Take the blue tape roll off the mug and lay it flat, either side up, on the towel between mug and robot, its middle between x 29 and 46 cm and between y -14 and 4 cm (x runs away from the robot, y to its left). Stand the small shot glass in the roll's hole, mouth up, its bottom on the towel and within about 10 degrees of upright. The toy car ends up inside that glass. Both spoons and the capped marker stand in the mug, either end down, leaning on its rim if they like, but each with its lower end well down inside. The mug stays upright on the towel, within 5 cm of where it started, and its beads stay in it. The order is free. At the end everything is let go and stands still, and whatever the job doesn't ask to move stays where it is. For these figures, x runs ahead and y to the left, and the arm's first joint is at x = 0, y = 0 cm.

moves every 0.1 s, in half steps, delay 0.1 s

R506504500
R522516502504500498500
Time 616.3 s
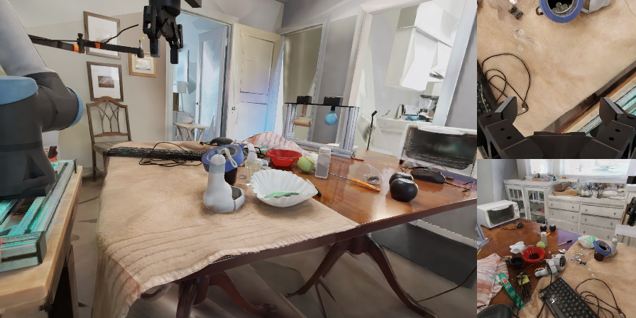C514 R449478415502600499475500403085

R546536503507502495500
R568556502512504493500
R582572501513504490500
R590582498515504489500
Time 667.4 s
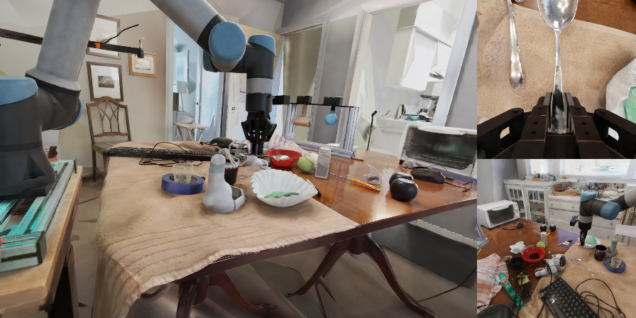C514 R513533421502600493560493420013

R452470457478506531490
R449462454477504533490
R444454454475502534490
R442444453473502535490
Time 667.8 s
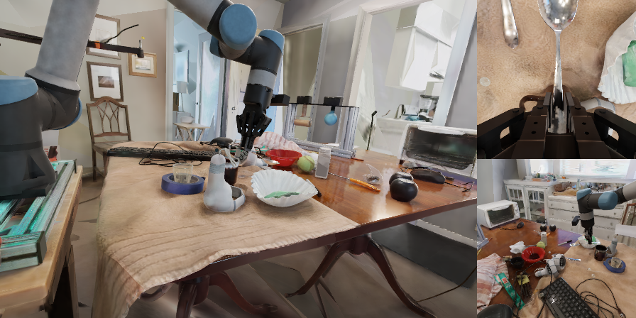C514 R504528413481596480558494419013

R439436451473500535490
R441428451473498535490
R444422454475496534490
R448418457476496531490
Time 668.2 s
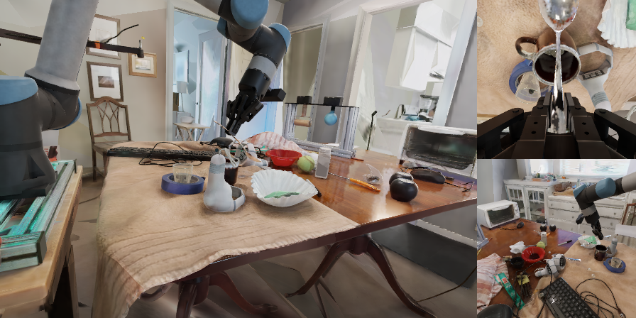C514 R493516404461585464560494420013

R450418458477496529490
R454418461479494528490
R458420465480494525490
R464426469483494522490
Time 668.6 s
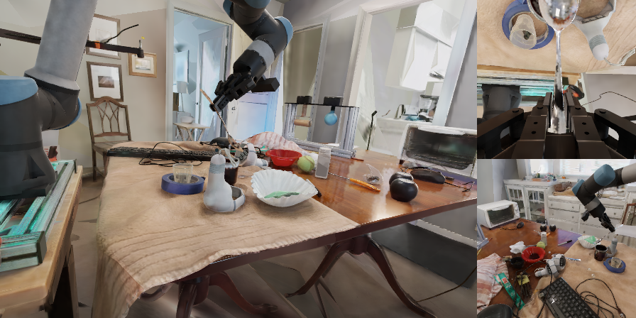C514 R484500397447570452564495423013

R472436475484494519490
R478446479487494516490
R485460485492496512490
R490476491494498507490
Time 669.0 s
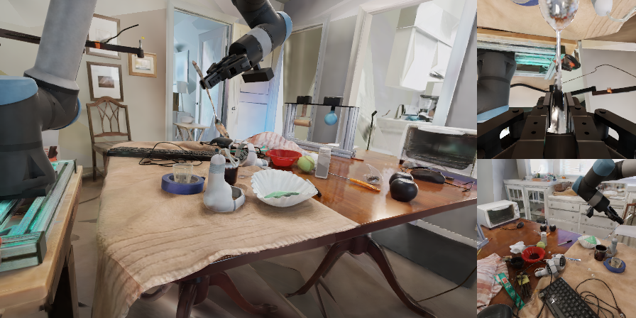C514 R479489392441558444567496426013

R497490497
hold
hold
hold
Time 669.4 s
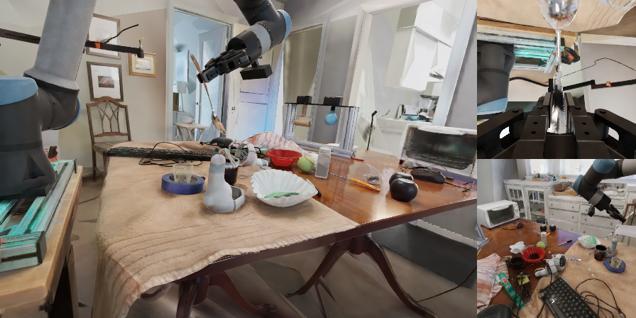C514 R478487391440556443567496426013

hold
R500514500
R500526500
R499534498
R499526498
R500528500
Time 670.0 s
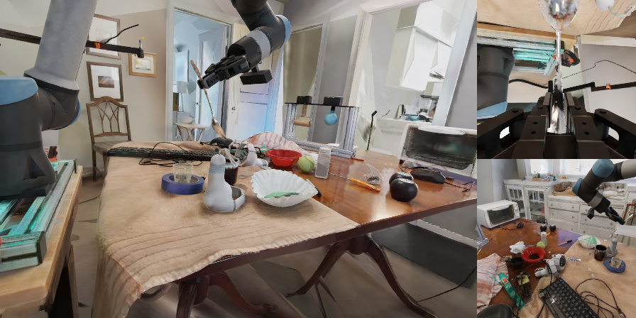C514 R478490391441556442567495426013

R500532500
R500538500
R500536500501500502490
R501536502
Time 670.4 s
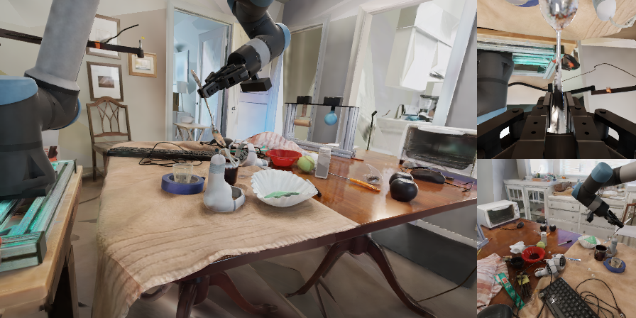C514 R478495391441556442567495426013

R499536503
R498538501
R498534501
R501534502
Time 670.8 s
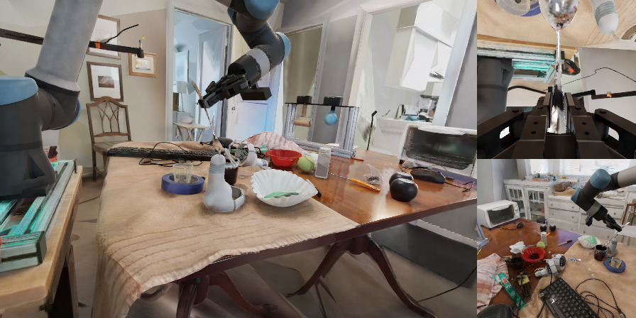C514 R479501392441556442567496426013

R502532506
R505536507
R505536507
R505536507
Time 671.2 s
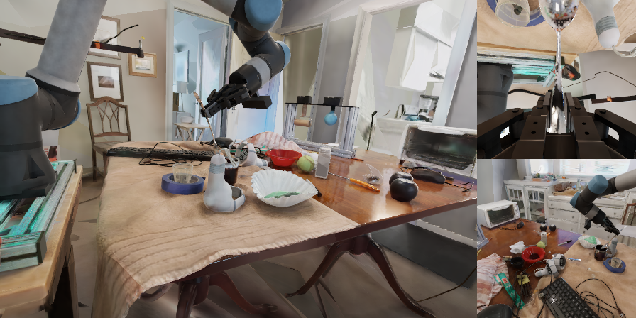C514 R480507393441556442567496426013

R503536507
R503534507
R502532506
R502530506
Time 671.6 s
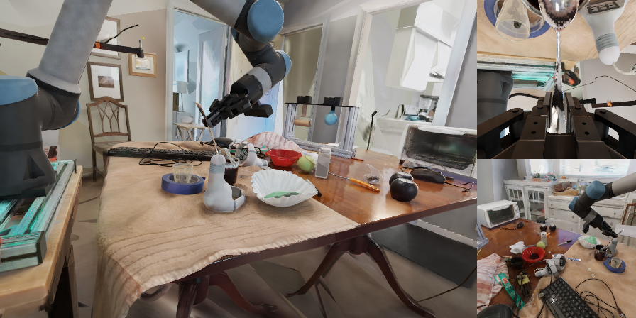C514 R481512394441556442567496426013

R502528506
R502526506
R502524506
R502522504
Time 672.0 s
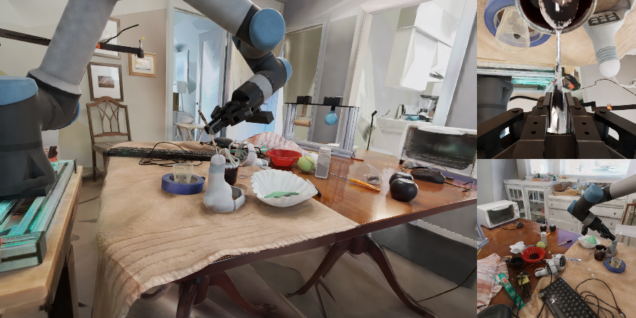C514 R483516395441556442567496426013

R500520504
R499516503
R499512503
R499510503
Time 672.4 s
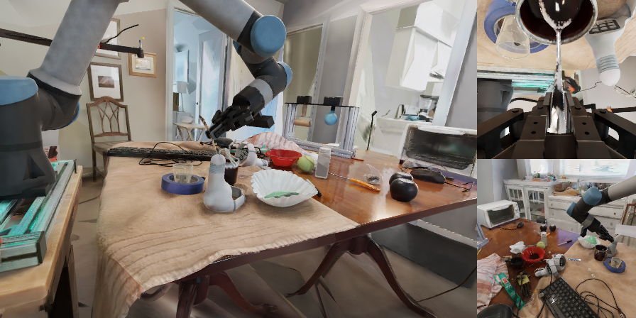C514 R483519395441556442567496426013

R499508503501500502519
R498506501501500502519
R498504501501500502519
R498504501501500502510
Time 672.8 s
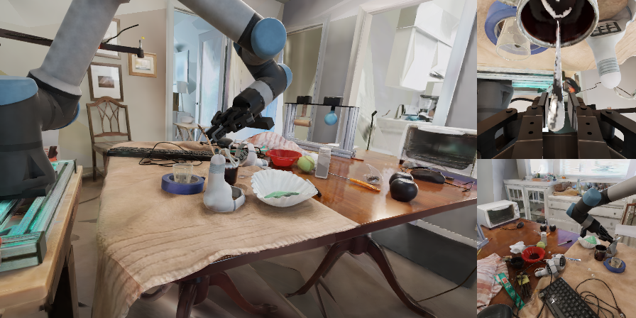C514 R483520395440556443568496426027

R498504501
hold
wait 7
R504492505
R510484509
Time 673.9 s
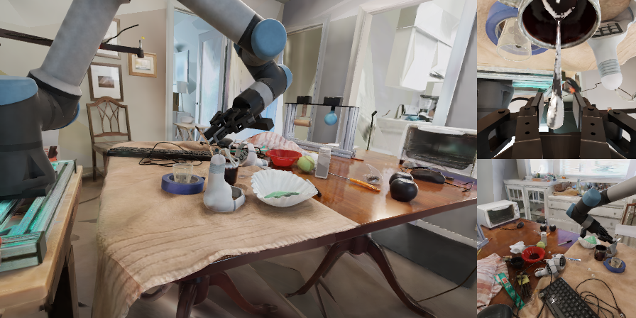C514 R483520396440556443568497426032

R513478512499500498494
R514478514499500498494
R508486510499500498495
R506492504
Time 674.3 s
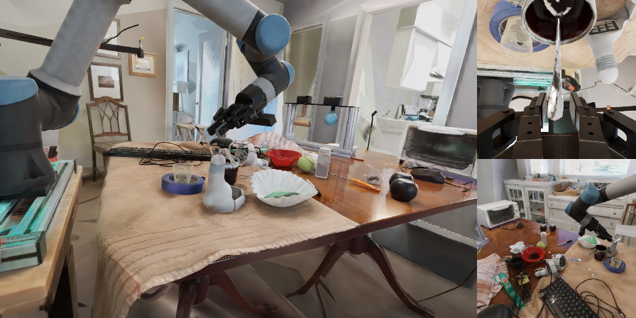C514 R485517397440556443568497426026

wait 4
R503500503502500499500
R509508505509500501500
R518518508518502501500
R529528512528502499500
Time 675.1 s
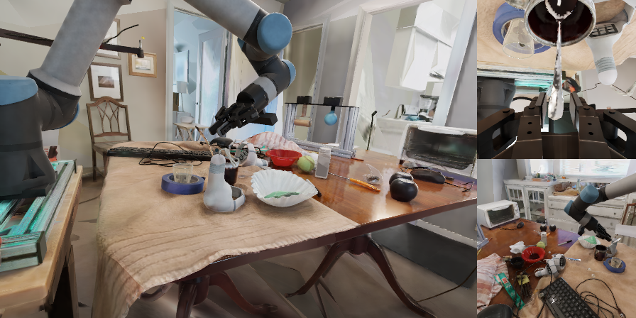C514 R486517398440557444567499426026

R541536516536500498500
R551544520542498498500
R566548523550496495500
R577550525555494491500
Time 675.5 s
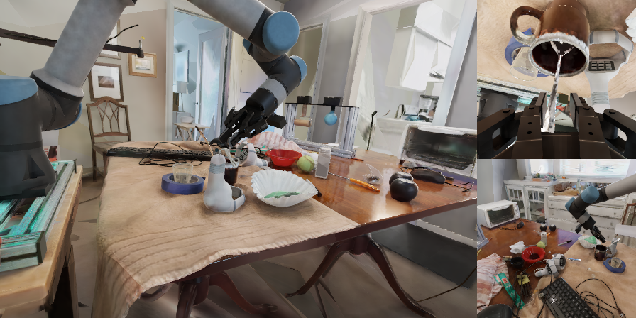C514 R494524401441569459568516428026

R588548525559490487500
R598546523560484482500
R608540521560480478500
R615532518558476472500
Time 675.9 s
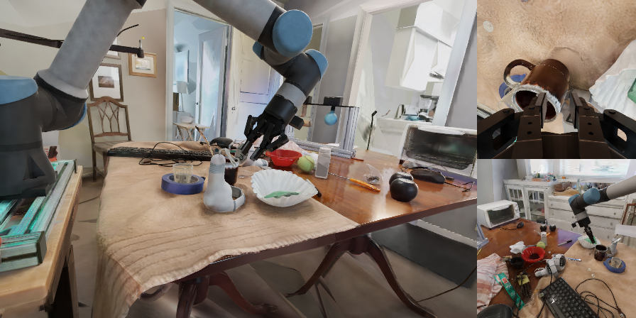C514 R510533406450585484575534443026

R620524513556474468500
R622516508553472465500
R621510505549470462500
R614502499542470461500
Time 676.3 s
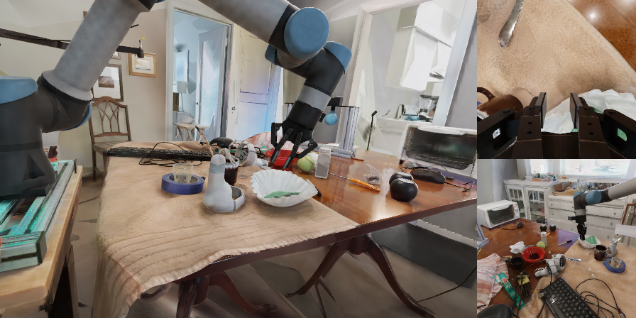C514 R532537409469595509589532469026

R606496495535470460500
R596490491530472462500
R582488490524474464500
R565488491518480471500
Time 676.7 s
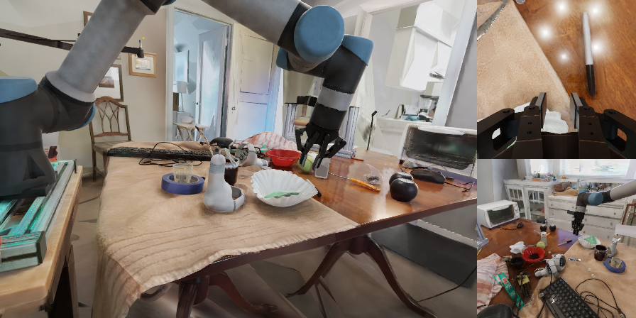C514 R550536408489596527599513492026

R548490491512484478500
R530494494507490486500
R514498497504496494500
R506500498
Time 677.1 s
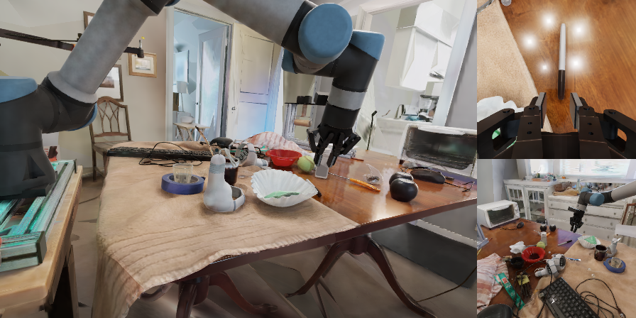C514 R558534407499594534600500502026

hold
hold
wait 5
R500512504
R501524508
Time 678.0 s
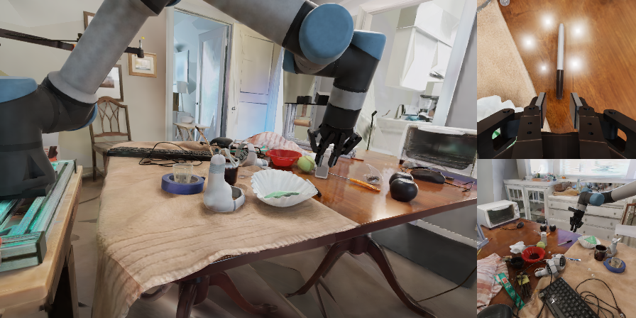C514 R559534407499594534600500502026

R501532513
R500526511
R496526512
R496528512500502500500
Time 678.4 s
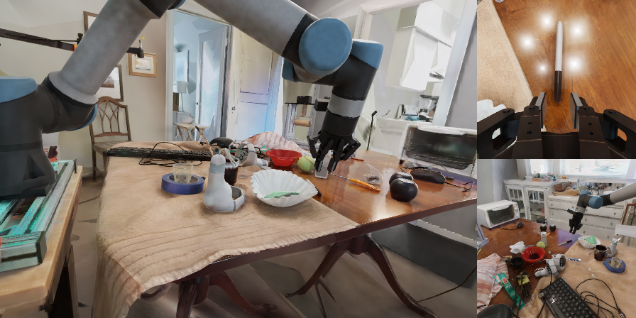C514 R560538408500594534600500502026

R495534515
R498534516
R498536516
R498536516
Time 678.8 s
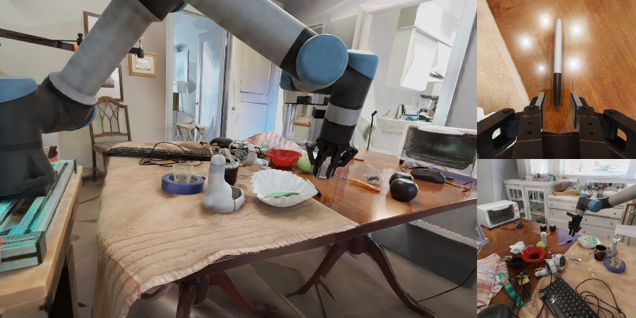C514 R560544410500594534600499501026

R495536515499502503500
R495530515
R495530515
R495532515
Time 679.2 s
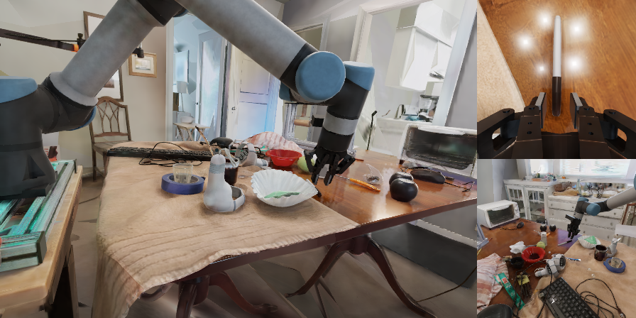C514 R560549412500594534600500500026

R495536515
R495534515
R494526511
R495518509
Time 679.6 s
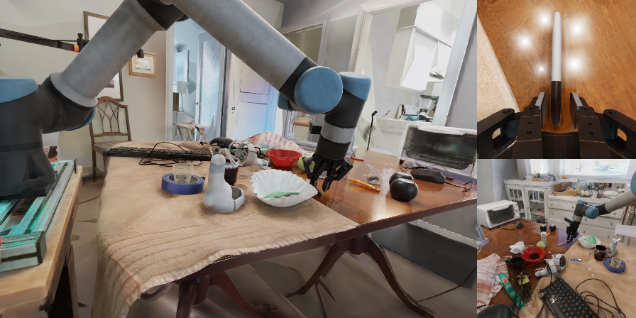C514 R560554414500594534600500500026

R494510507
R496506506
R495502504500500500474
R497502503500500500474
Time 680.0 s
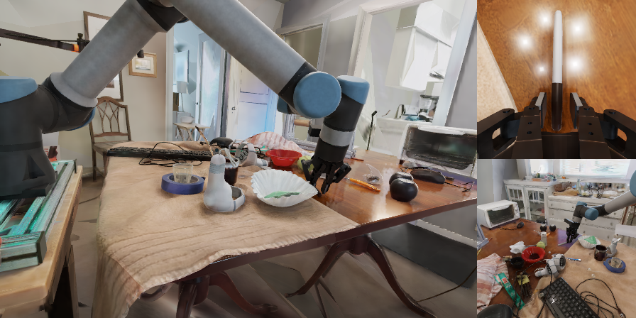C514 R560556414500594534600500500025

R497502503500500500476
R497500503500500500488
R496500502500500500488
R498500501500500500488
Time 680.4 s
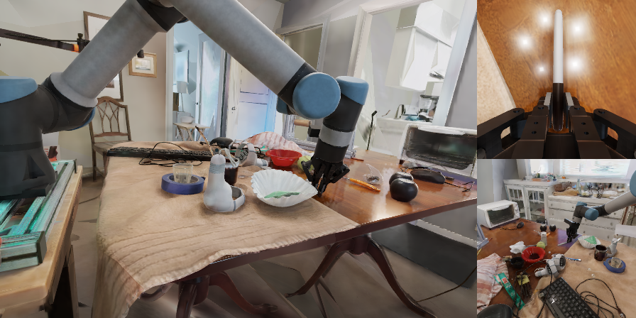C514 R560556414500594534600500500012

hold
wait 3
R498492501
R498486501
R500474500
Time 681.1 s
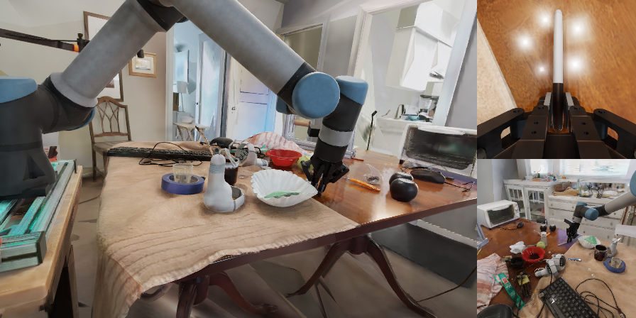C514 R559555414500594534600500500012

R502470499
R502462499
R504462500
R504466500
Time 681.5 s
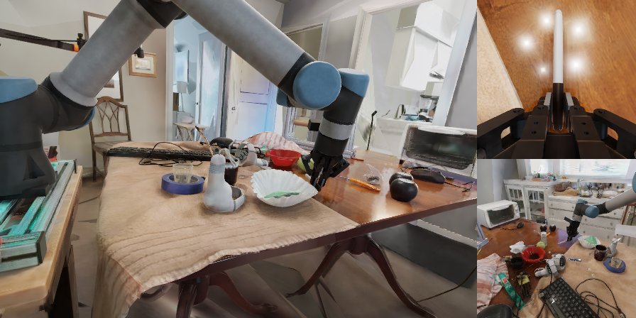C514 R559551415499594534600501500012

R506466500
R504462498
R506462498
R506474498
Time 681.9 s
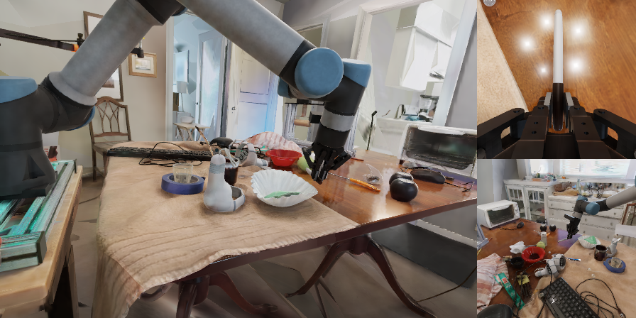C514 R559546415499594534600501500012

R506486498
R506492498
R506492498
R506492498
R504494498
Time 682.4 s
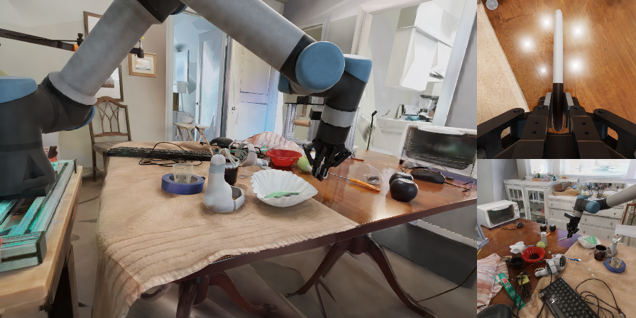C514 R559544415499594534600501500012

R504496498
R502496499
hold
hold
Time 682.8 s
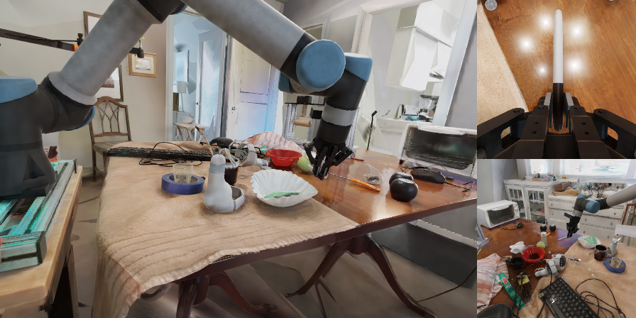C514 R559543415500594534600500500012

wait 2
R494500500498500501490
R478496498491500504490
R455490497481502508490
R431480496470502512490
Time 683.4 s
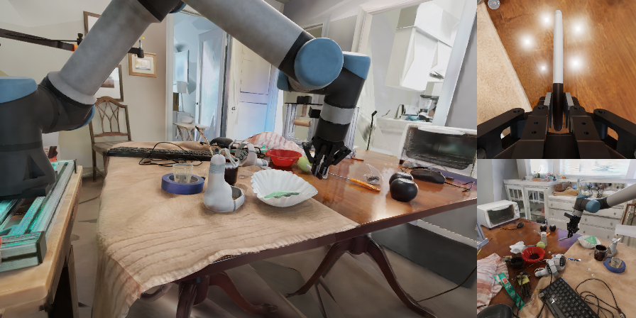C514 R557543414499595531600501500012

R410472491463504515490
R393462486455502516490
R381452478450502514490
R373440470443502513490
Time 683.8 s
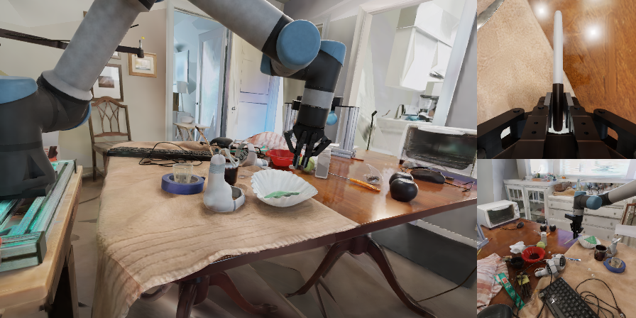C514 R541537412490599507599510497012

R370428462440502507490
R373418455437500504490
R379412452440496501490
R388408453441494498490
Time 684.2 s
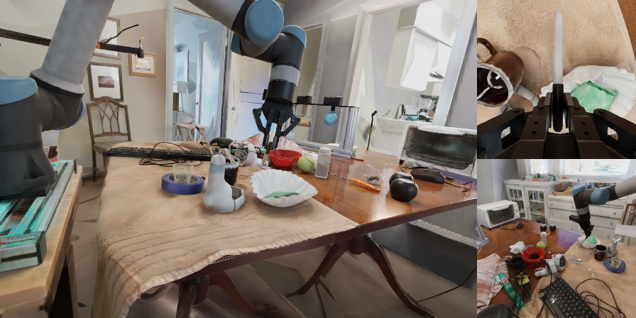C514 R518523404486594469599512492012

R399408455444494495490
R412412460449492491490
R427422465455492490490
R442434474464492491490
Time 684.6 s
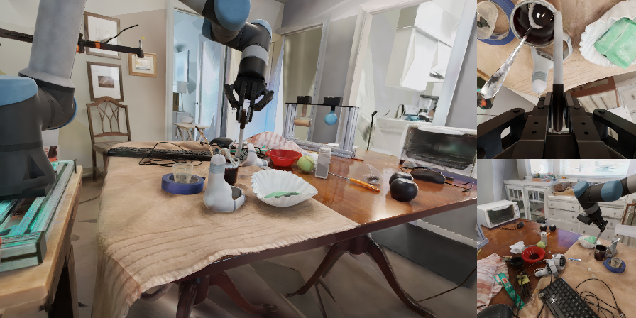C514 R500506396491578438600506493012

R459450480473494492490
R477470490483496496490
R488488496493498499490
R496500502
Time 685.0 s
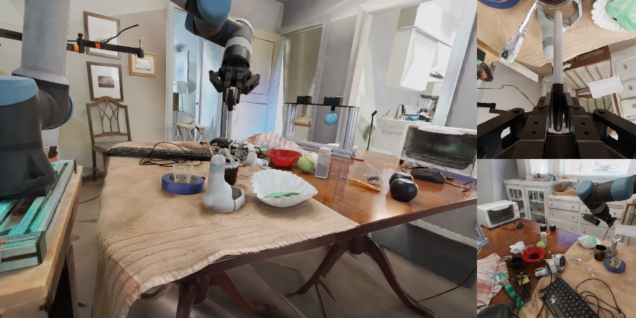C514 R493498392497567426600500496012

hold
hold
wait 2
R498514501
R498526501
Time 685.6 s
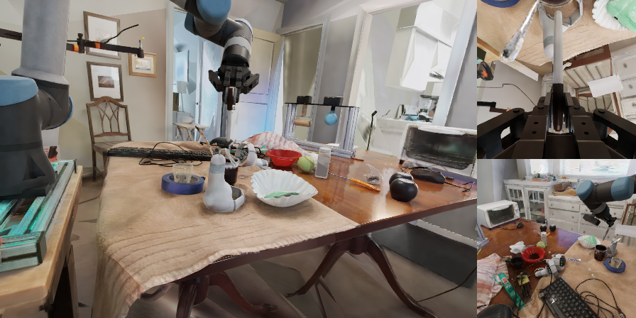C514 R493498392497567426600500496012

R498530501
R501530502
R499532503
R500536504
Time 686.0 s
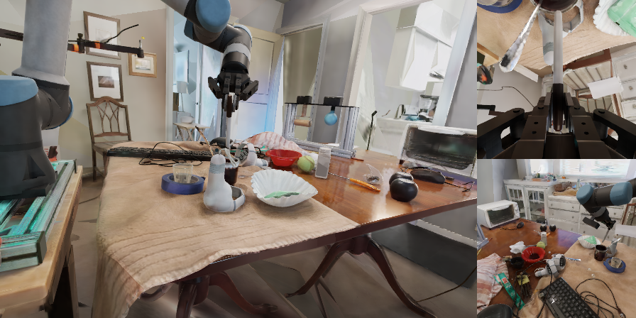C514 R493502393497567426600500496012

R500536504
R500536504
R499536503
R499530503
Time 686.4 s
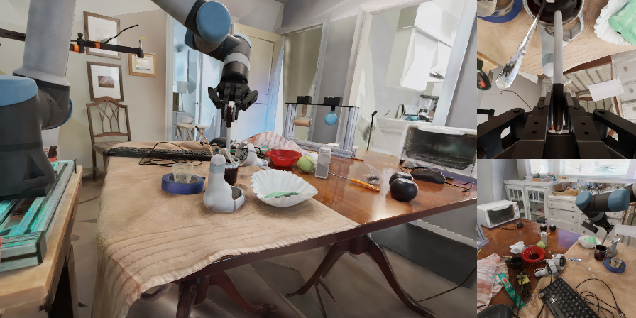C514 R493508393497567426600500496012

R500530504
R500532506
R501536508
R501536508
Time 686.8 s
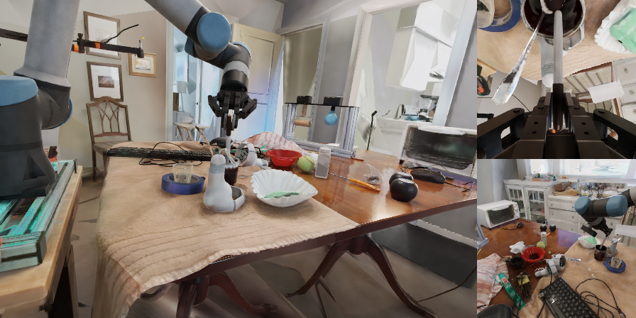C514 R494513394497567426600500496012

R500536506
R500536506
R500526504
R500526506
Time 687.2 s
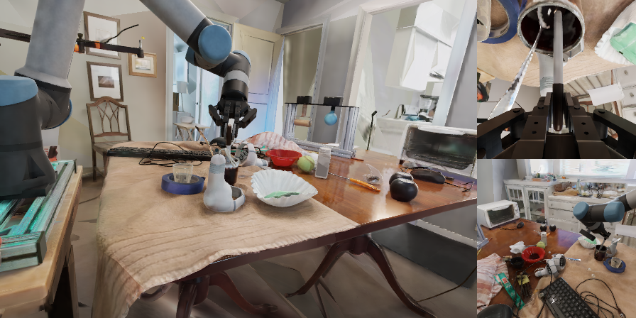C514 R494519395497567426600500496012

R500528506
R500528506
R500520504
R499512503
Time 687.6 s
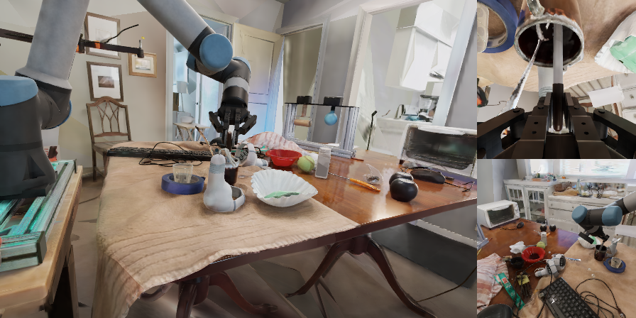C514 R494523396497567426600500496012

R498508501500498500516
R498506501500498500516
R498504501500500500516
R498502501500500500507
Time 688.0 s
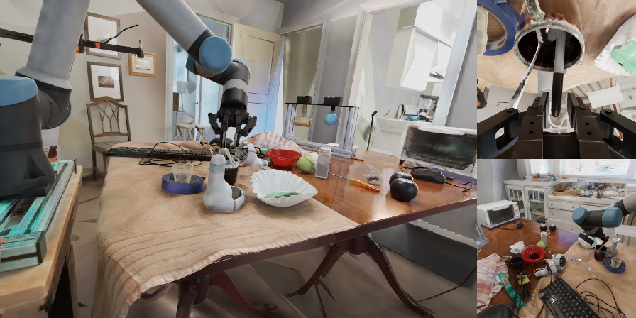C514 R494524396498567426600500497024

hold
hold
hold
hold
